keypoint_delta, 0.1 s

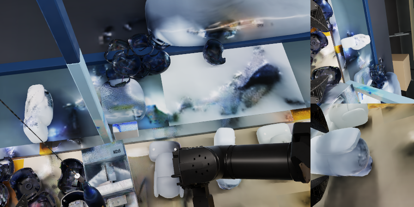R 228 966 269, 60 75 29, -79 61 6, 89. L -361 781 137, 10 57 82, 99 1 -13, 92. Camera 1014, 0 90 43, 100 0 0

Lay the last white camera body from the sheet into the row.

R500499500503498502496503502
